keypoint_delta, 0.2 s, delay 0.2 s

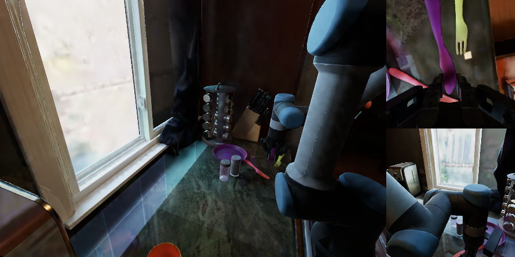R 386 482 768, 0 100 0, 80 0 -59, 19. Camera 551, 1 40 92, 100 -1 0

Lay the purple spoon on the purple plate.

R468499518516499490485500513
